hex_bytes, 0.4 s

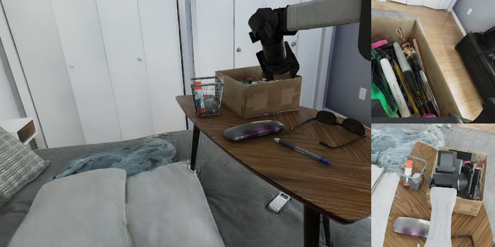R 303 213 798, 39 60 70, 90 -40 -15, 46. Camera 304, -2 39 92, 100 6 0

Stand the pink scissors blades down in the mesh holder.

806808803800800800762
